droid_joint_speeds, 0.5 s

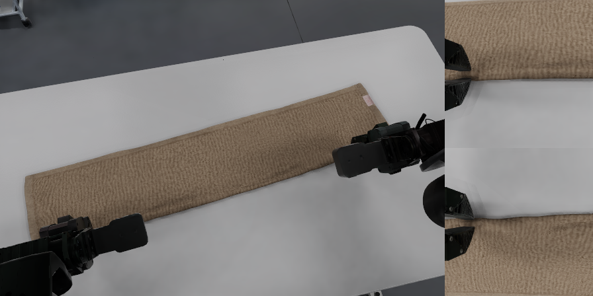R joints -17 -24 15 -92 65 9 74, 529 -273 19, 38 4 -92, 92 9 39, 9. L joints -28 54 -55 -114 -31 56 -55, 461 286 19, 38 4 -92, -92 -8 -39, 9. Camera 229 72 744, 45 -9 -89, -19 -98 0

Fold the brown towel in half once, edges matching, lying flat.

[-0.02, -0.02, -0.03, -0.13, 0.00, 0.03, 0.14, 1.00, -0.06, 0.06, 0.01, -0.13, -0.03, 0.07, -0.13, 1.00]
